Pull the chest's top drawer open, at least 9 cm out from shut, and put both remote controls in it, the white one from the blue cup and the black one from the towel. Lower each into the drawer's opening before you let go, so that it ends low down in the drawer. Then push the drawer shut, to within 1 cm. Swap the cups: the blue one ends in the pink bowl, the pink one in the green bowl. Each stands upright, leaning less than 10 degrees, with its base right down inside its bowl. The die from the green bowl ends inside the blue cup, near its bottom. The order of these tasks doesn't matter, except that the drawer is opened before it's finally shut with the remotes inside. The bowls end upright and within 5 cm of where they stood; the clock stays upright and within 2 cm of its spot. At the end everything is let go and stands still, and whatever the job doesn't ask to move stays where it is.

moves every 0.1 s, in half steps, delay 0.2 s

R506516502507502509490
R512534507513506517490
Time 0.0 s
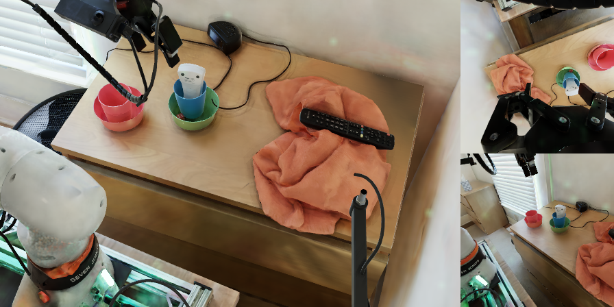C554 R470684434526596496427522565088e399611329

R519562513524510530490
R525582520533512543500
R528596522539514549500
R532600522540514551500
R532600524540516551500
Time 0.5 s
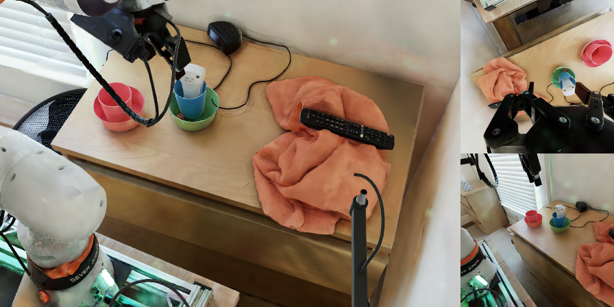C554 R473694436509599508430501571078e404609330

R530598528540516551500
R530598530541516549500
R532600530539516549500
R540604523539520547500
R551608516537522545500
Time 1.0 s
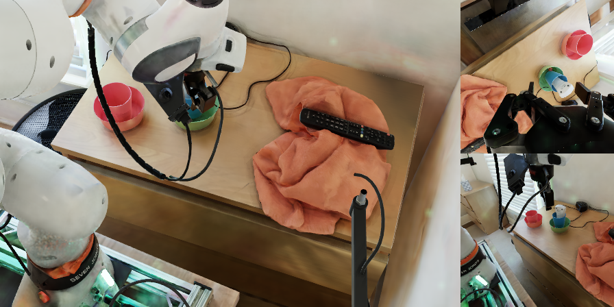C554 R479713439479591535444459572078e419604336

R570612497533530539500
R589614485530534532500
R607608462521540518500
R618602445512542507500
R624584425498544494500
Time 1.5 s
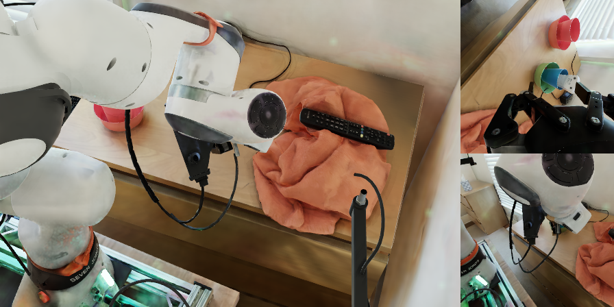C554 R488733437466569564475428565078e441600353

R625572411489542485500
R620562400480544476500
R612548396480544474500e513514571
R608540390480548472500
R609532386482550471500
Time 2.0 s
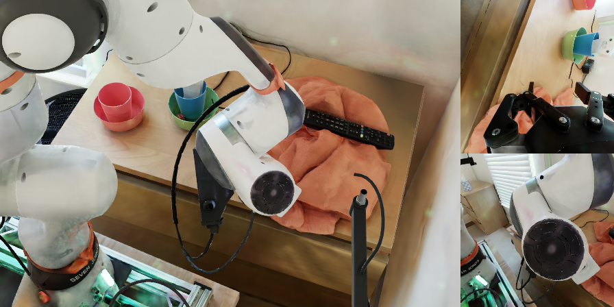C554 R509748420491574566491433574078e448601380

R607532384482550471500
R601538383480548470500
R601544379478548472500
R603548377476548474500
R607550376474548474500e562570605
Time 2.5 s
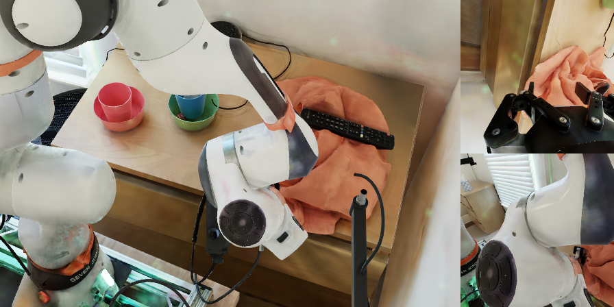C554 R528753399527579556506441580078e452605390

R609548378474548474500e569580601
R608556390484542477500
R608562400491538479500
R597576435515522485500
R587588464533508490500
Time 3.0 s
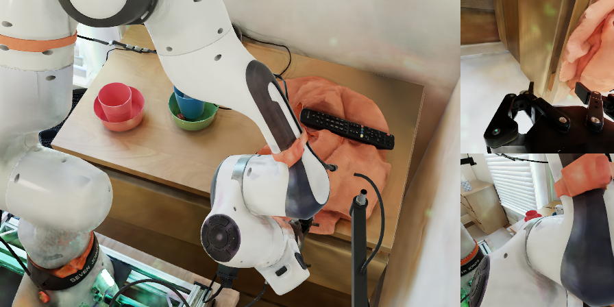C554 R546761379553578534524448582078e464617404

R569592493546496495500
R558588508554490502500
R546582523556486504500
R538576535558482508500
R530562532546484507500
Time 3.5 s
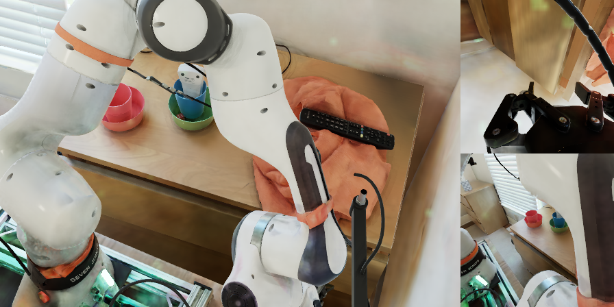C554 R557776377555563555519427565078e485637404

R524548526535486509500
R517528517522490508500
R511508513512494505500
R507496511508496505500
R503490508506498502500
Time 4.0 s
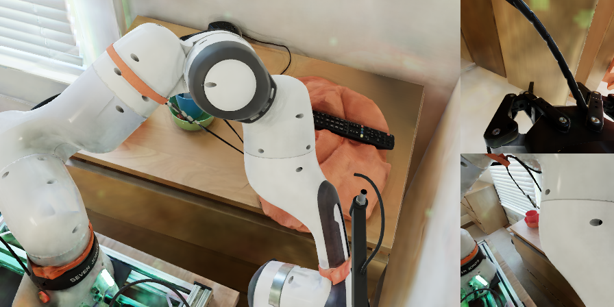C554 R560786381549552570517415550078e498652397

R502488506506498502500
R500488504
R500490502
R502490498
R502492496
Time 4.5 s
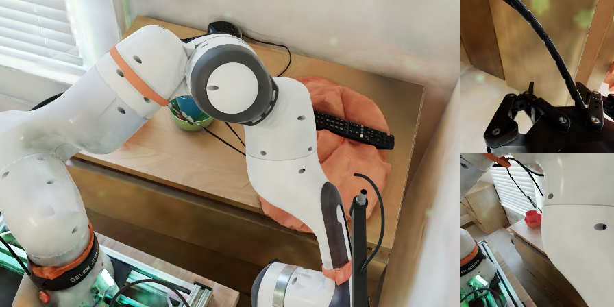C554 R561785382548551572517415549078e499653396

R502492496
R502494498
R502494500
R500496502
R500496502
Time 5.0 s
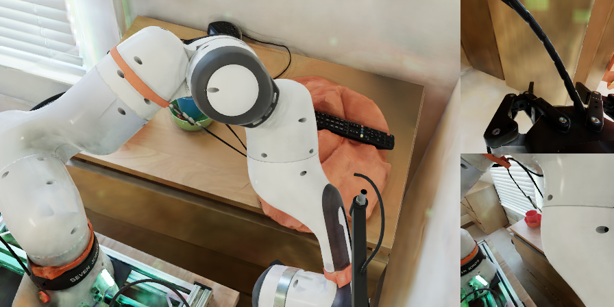C554 R561785381548550572517414548078e499653396

hold
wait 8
R501506510502502500500
R505510520506502498500
R510512531508500497500
R513514537510502495500
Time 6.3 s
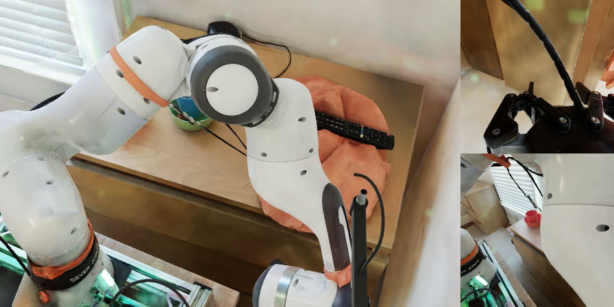C554 R561784382547550573517414548078e499653396

R521512538508502495500
R528510534506504494500
R532508532506504494500
R532508530504504494500
R530516526502506496500
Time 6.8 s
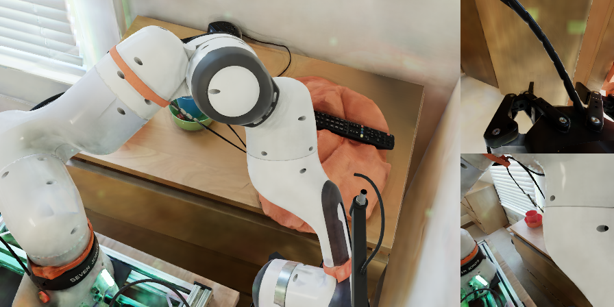C554 R561785389546547575517412545078e499653396

R532520528500504496500
R530526528
R530532524496504498500
R527528518496504496500
R523526514
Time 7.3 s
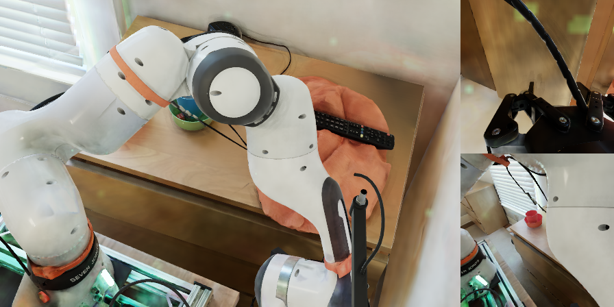C554 R562787391546547575517412545077e499653397

R516524501490504499500
R513522489480504503500
R506522474467502508500
R503516462455502513500
R490514447447504518500e454464559
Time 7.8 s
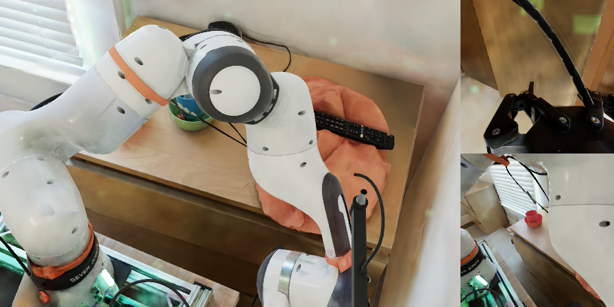C554 R563788391546552572518415550078e497652399

R481514434440504522500e450462558
R472510420436504521500
R468510411436504521500
R463508399436502521500
R460506391438502522500
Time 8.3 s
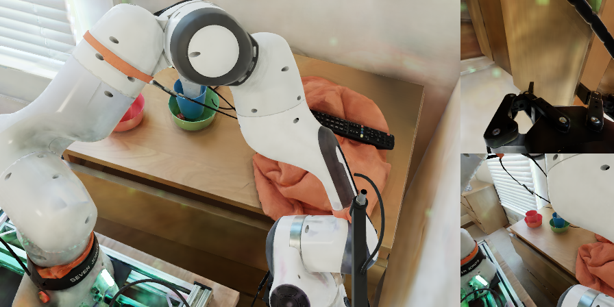C554 R562787384539577550526439574078e489645408

R458504387438502522500
R456502384440502520500
R460502395447500516500
R463502405455500515500
R470504422467498512500e492524525
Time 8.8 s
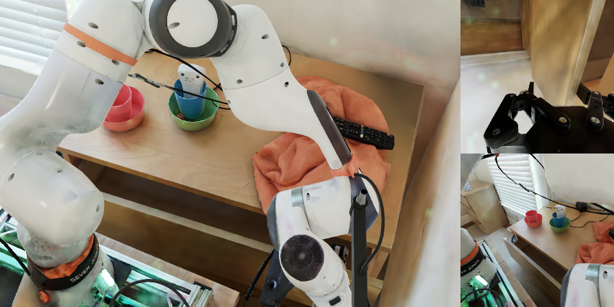C554 R556785367529594520533471590078e482642415

R477506434473498510500e497526520
R483510453481498507500
R488512467486500505500
R494512477490500503500
R495514482492498503500
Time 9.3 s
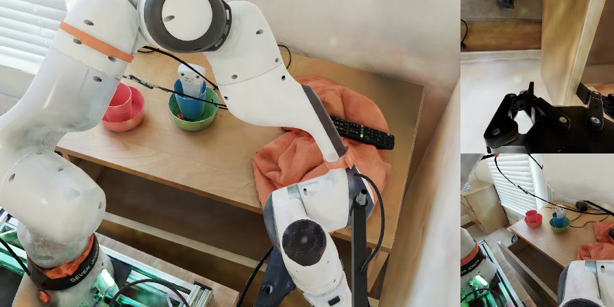C554 R552784359525597508534484593078e480642417

R495514484492498503500
R495514484492498503500
R495514484492498503500
R495514486492498503500
R497512488494500502500
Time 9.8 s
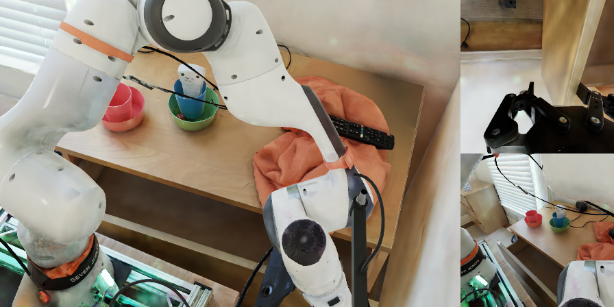C554 R552784358524597507534485593078e480643417

R501510492
R502506494
R502504494
R502502494
R502502494
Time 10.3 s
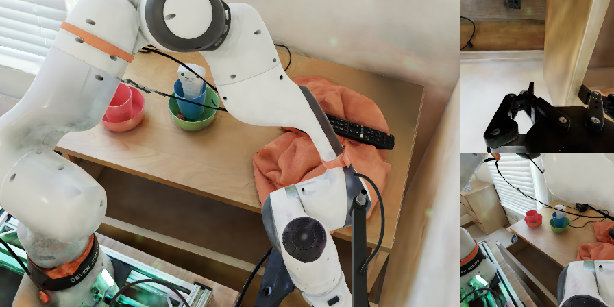C554 R551785357523597504533488593078e479645420

R502502494
R502502494
R502502494
R502502494
R502502494
R502502494
R500486506498502500500
R497468518496502502500
R470438532493506510500
R444410548491512515500
R446384576493512510500
R456368605498512500500
R471364628503508490500
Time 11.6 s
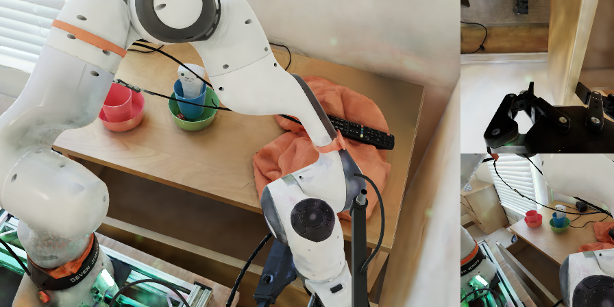C554 R549778358516598493538500592078e471641423

R480366639507506488500e365362456
R486372637509504489500e369376450
R486378633509504489500
R489384628509502489500
R489388622507502490500
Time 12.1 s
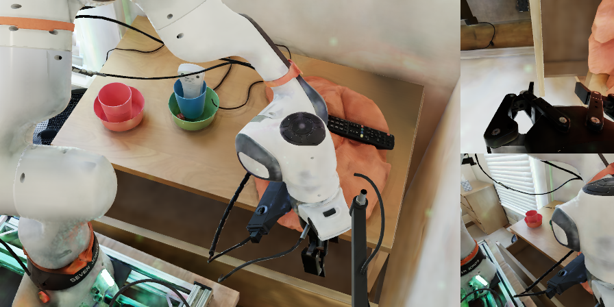C554 R549753377523596484543505590078e447628426

R489400622504502494500
R493408620502500496500
R505422621498496502500e429510509
R519432626496494506500e459518515
R532454635495488514500
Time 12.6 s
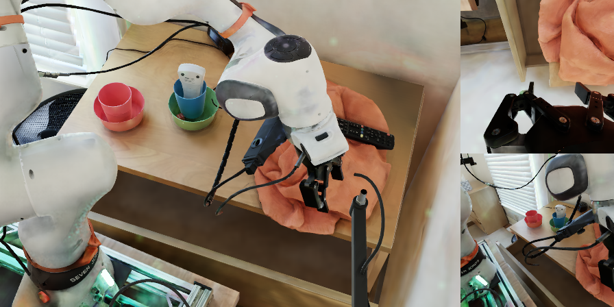C554 R550732398531594483544502590078e427624427

R542470641495484520500
R550492644496478526500
R558510645498476532500
R562522641500474534500e622514505
R564524639501474534500e632518500
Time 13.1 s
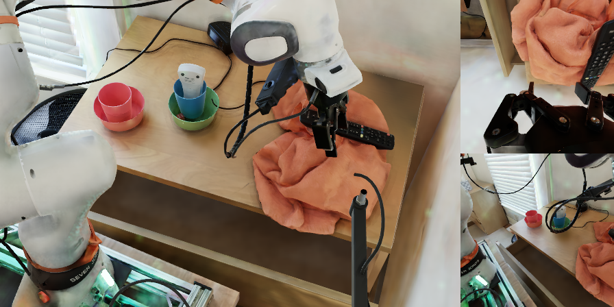C554 R556726424524595480533511594078e426628430

R555514618504478530500
R543504599504482524500
R527492566505488516500
R515488543505492510500
R504488528506494506500
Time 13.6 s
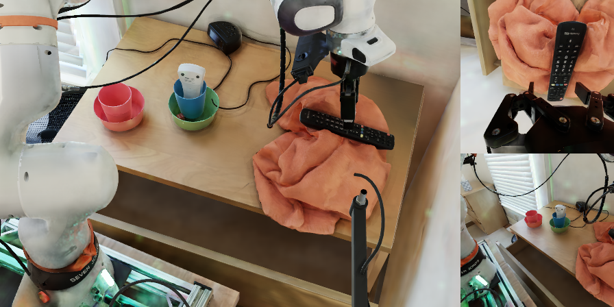C554 R564731441512597480520518596078e442633433

R500486522506496506500
R498486522506496506500
R498486522508496507500
R501486518508496505500
R499490512506496504500
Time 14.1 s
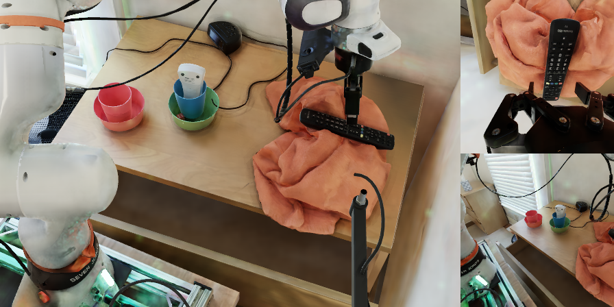C554 R565731443511597479518519596078e444635433

R495492508506498504500
R494494506506498504500
R494496504
R494498502
R494500500
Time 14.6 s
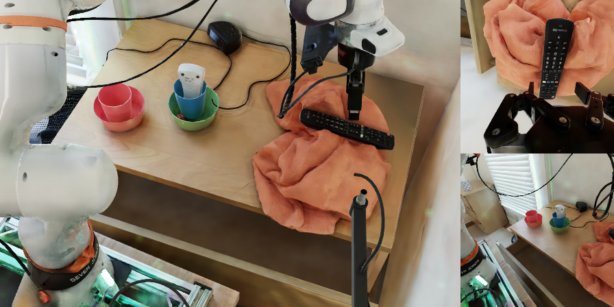C554 R566729445509598481517517597078e446634432

R496502498
R496504496
R496506496
R498504496
R498504496
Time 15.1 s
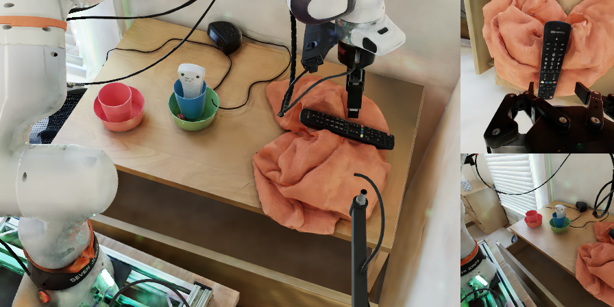C554 R565729446508598483517516597078e446633431

hold
hold
hold
hold
hold
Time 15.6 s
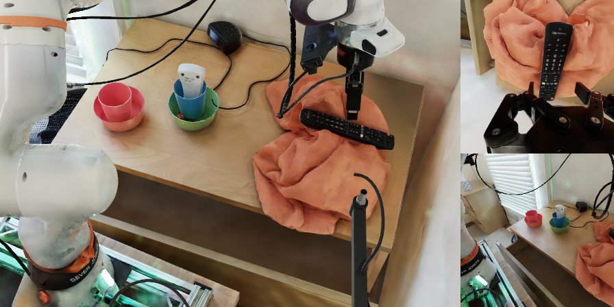C554 R565729445508598482517516597078e448633431

R527514494498502498500
R551528486498504498500
R584546478498508498500
R614560472498512498500
R618574475498512498500
R612584480500512498500
R577586492500510498500
R548582502500506498500
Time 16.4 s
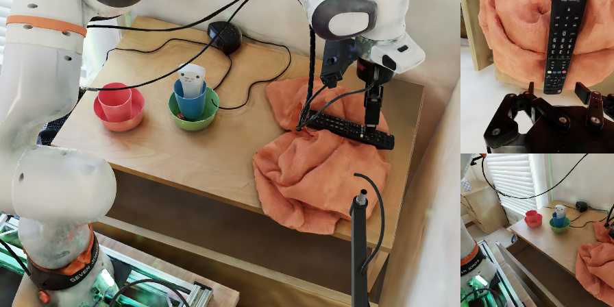C554 R578737438508598481521517596078e457639431

R527572510e534548504
R517564513e526536504
R515544513504504498500
R516528505504506498500
R518516503504508498500
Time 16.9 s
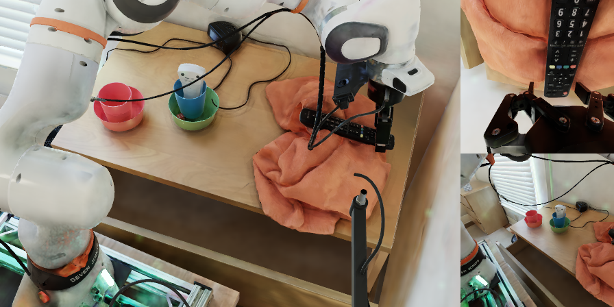C554 R582749438508598480521518596078e464646432

R516514503502508498500
R516514505502508500460
R514514505502508500460
R514514505502506500460
R510512503502504500460
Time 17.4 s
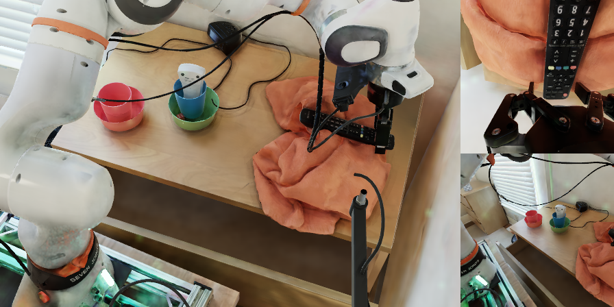C554 R583749438508598481523517596062e465647431

R506510502502502500460
R502508502500502500460
R500506502500502500460
R498504502
hold
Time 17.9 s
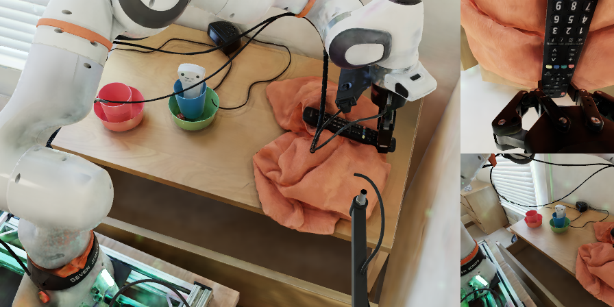C554 R585750438508598481524517596050e466648431

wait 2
R502482504
R505464508
R507452509
R509442509
R508450501
R504460496
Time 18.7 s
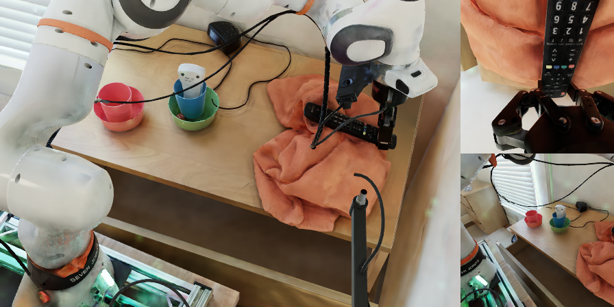C554 R585748440508598482526516595050e466648431

R501470492
R499476490
R499476490
R499478490
R496482494
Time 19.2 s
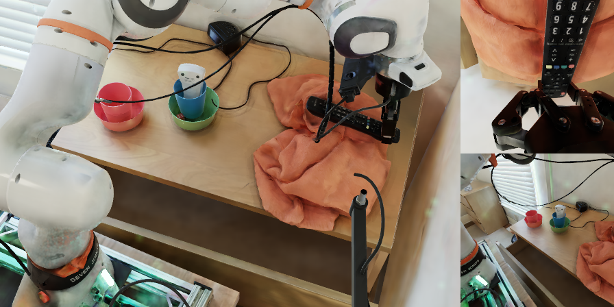C554 R586745440508598482526516595050e467648431

R494486496
R492492497
R494496500
R494500500
R494504500
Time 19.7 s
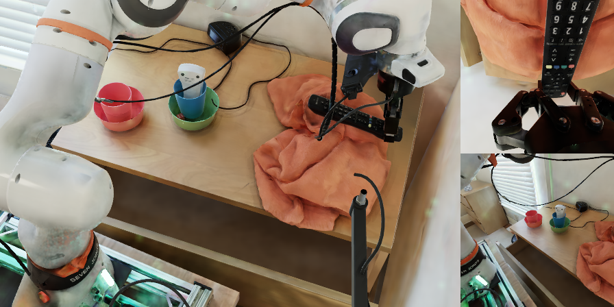C554 R587743439508598481525517595050e467647431

R494506500
R494506500
R496504498
hold
hold
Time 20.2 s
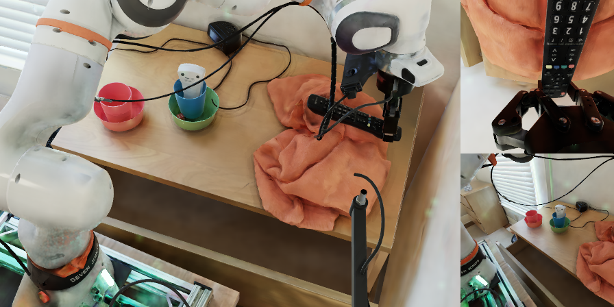C554 R586743440507598481525517595050e466647430

hold
hold
hold
hold
hold
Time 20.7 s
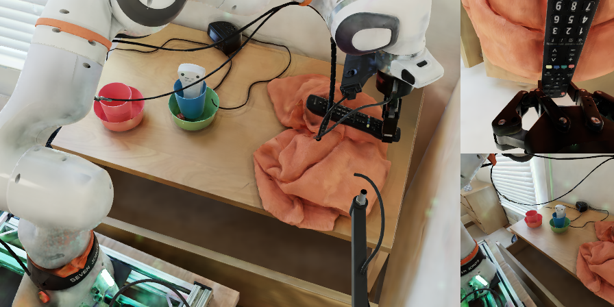C554 R586743439507598481525516595050e466646430

R479496507
R457492511
R433488517
R418482518
R427492511
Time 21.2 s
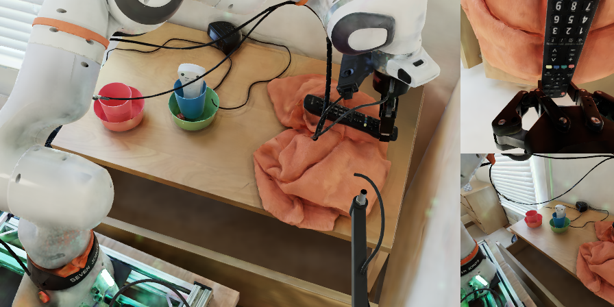C554 R582743441508598482524516596050e463644431

R442502502
R467512492
R487518485500506498490
R501512486500506498490e502498498
R507504492500506498490
